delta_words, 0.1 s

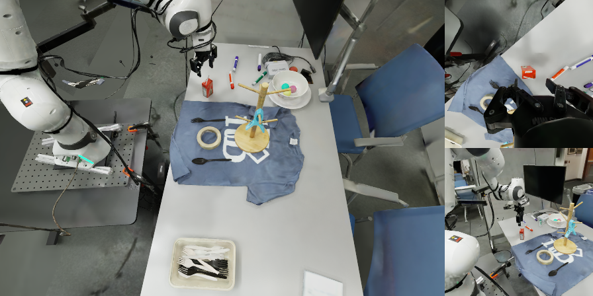R -81 701 760, 0 100 0, 68 0 73, 76. Camera 856, 0 89 45, 100 0 0

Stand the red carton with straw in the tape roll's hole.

R right 5 down 20 near 1 ccw 3
